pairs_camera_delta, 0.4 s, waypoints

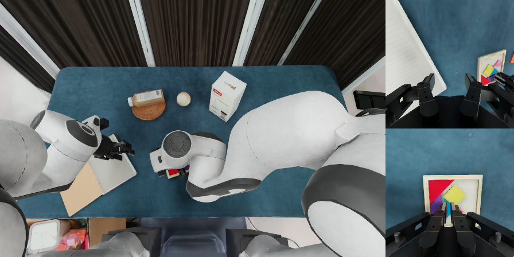R -58 133 827, -6 29 96, -32 -91 25, 8. L -263 104 804, 43 38 82, 89 -34 -31, 54. Camera 856, 0 -40 -92

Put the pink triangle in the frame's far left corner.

R: position x=+17 y=-32 z=+0 rotation rx=-4.0 ry=+2.6 rz=+0.4 grip=+28 | L: position x=+0 y=+0 z=+0 grip=+1
